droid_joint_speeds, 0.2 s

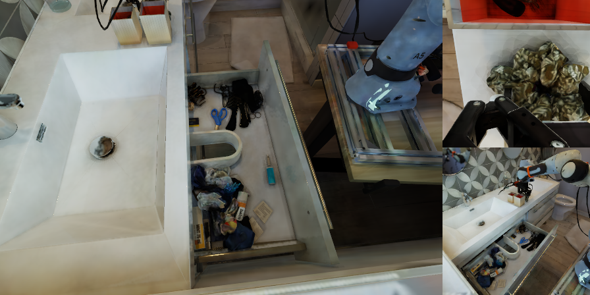R joints -31 52 26 -64 -22 112 77, 740 -201 20, -1 -1 -100, 99 15 -1, 68. Camera 473 512 435, 2 -45 -89, -100 -5 0

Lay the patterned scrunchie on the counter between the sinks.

[0.00, -0.01, 0.00, -0.01, 0.00, 0.00, 0.00, 0.66]
